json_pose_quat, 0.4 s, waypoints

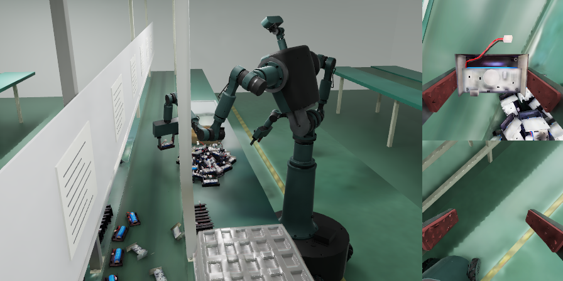R 578 -389 -100, 52 2 -86, -3 -100 -5, 86. L 686 398 102, 25 -14 -96, -38 -92 3, 70. Base. Camera -690 1778 822, 57 -74 -34, -79 -61 0
{"right": {"position": [0.578, -0.389, -0.100], "rotation": [0.018, -0.963, 0.021, -0.267], "gripper": 0.086}, "left": {"position": [0.686, 0.398, 0.102], "rotation": [0.045, 0.970, -0.192, 0.140], "gripper": 0.070}, "base": [0.000, 0.000, 0.000]}

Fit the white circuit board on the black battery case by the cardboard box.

{"left": {"position": [0.671, 0.262, 0.106], "rotation": [0.058, 0.934, -0.328, 0.129], "gripper": 0.029}}
